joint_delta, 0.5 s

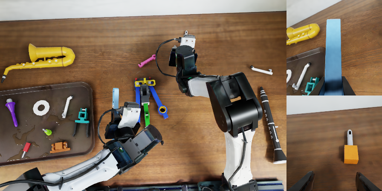R joints 16 129 67 34 20 15, 554 -142 47, 89 -9 -45, -12 -99 -4, 46. L joints -57 78 32 -14 -64 -26, 264 118 132, 87 31 -39, 10 -88 -46, 17. Camera 27 35 890, 36 -1 -93, -4 -100 0

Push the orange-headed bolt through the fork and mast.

R487533498550531477501 L500500500500500500487
